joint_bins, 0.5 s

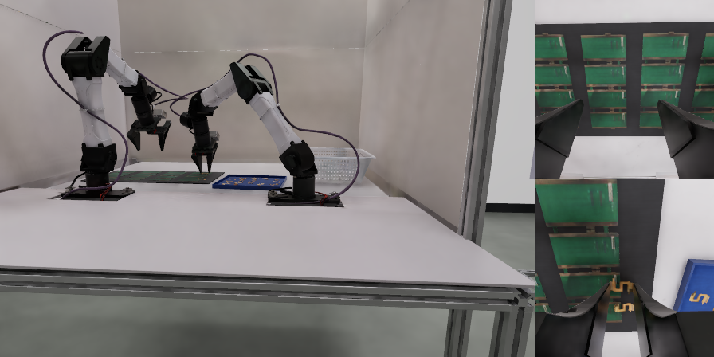R joints 54 130 108 -54 21 54, 302 63 37, 41 -2 -91, -3 -100 1, 27. L joints -3 83 63 -38 -1 -1, 334 289 118, 52 -1 -86, -2 -100 0, 94. Camera -890 -273 226, 98 8 -18, 8 -100 0

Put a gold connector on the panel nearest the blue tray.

128 129 127 130 128 128 54 128 128 128 128 128 128 255
